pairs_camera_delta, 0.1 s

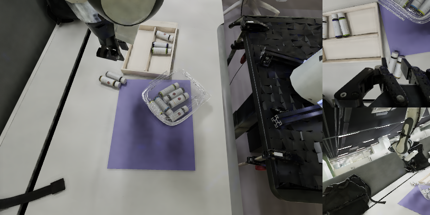R -113 -161 529, 12 26 96, -28 93 -22, 33. Camera 566, 0 -45 -89

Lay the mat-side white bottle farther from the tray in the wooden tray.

position x=-36 y=+18 z=+20 rotation rx=+5.4 ry=+0.9 rz=+0.5 grip=-1
